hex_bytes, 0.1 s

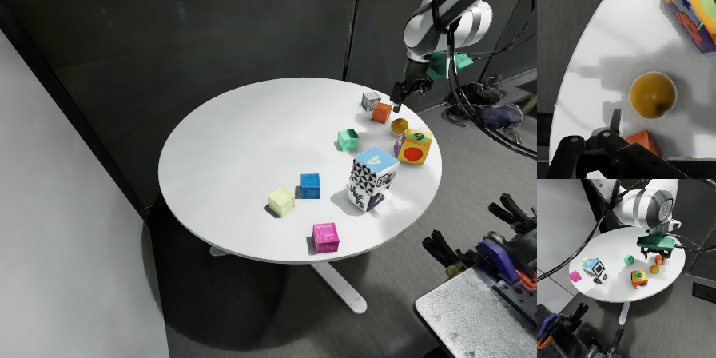R 419 493 772, 1 100 0, -90 0 -45, 84. Camera 602, -6 71 70, 100 8 0

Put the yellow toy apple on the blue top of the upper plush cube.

8017FA7FE800800800000
